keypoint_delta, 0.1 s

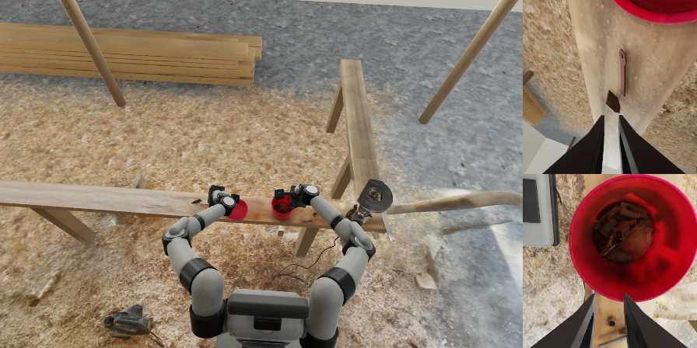R 177 1233 611, -15 99 0, -1 0 100, 24. L -213 1268 654, -40 86 30, -5 31 -95, 12. Camera 1357, 2 85 53, 100 -2 0

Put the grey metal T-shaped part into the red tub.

R527501494494499495493500504 L500500500500501496500499504
